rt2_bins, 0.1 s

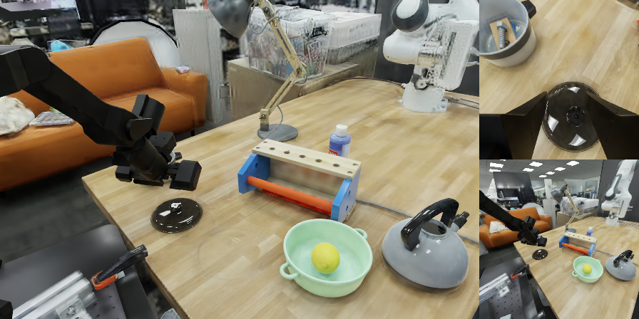R 411 221 73, 49 25 -83, 45 -89 -1, 47. Camera 96 -318 471, 63 61 -49, 68 -74 -5

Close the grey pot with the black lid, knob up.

0 123 121 126 129 127 126 115
